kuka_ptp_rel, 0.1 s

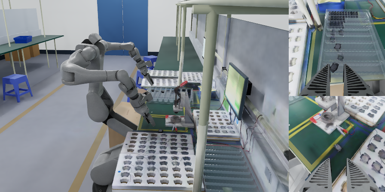R joints -141 -85 49 -124 69 -54 17, 424 -290 93, 38 32 -87, 66 -76 1, 47. L joints 157 62 -72 -118 -77 61 -5, 367 524 108, 50 -4 -86, -7 -100 0, 41. Camera 539 -1765 818, -10 93 -34, 99 11 0

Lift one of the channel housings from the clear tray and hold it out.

R: PTP_REL {A1 10.68, A2 -0.21, A3 -11.14, A4 0.99, A5 -5.05, A6 2.00, A7 5.78}
R: GRIP(47.7)
L: GRIP(40.0)
